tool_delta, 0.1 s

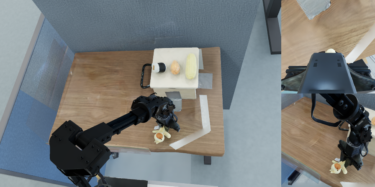R -77 721 252, -2 100 -1, 82 1 -57, 13. Camera 767, -19 87 45, 98 21 0

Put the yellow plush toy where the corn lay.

R497473499499502500490
